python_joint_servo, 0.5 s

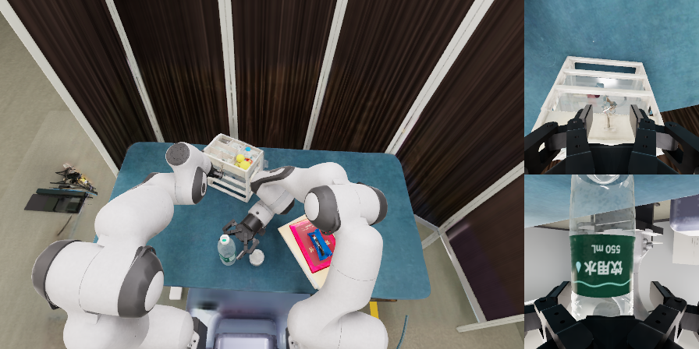R joints -11 40 28 -124 45 98 -19, 287 66 117, -76 64 -13, -64 -76 -1, 85. L joints -6 -7 -6 -144 -13 161 155, 541 140 253, 40 -14 -91, 35 94 0, 42. Camera -92 -38 1229, 54 -1 -84, 1 -100 2
right.servo_j([-0.189, 0.698, 0.495, -2.157, 0.784, 1.706, -0.323])
right.gripper.move(0.085)
left.servo_j([-0.105, -0.115, -0.101, -2.509, -0.227, 2.818, 2.701])
left.gripper.move(0.042)

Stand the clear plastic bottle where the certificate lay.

right.servo_j([-0.203, 0.714, 0.455, -2.083, 0.735, 1.635, -0.299])
left.servo_j([-0.106, -0.115, -0.100, -2.509, -0.227, 2.818, 2.701])
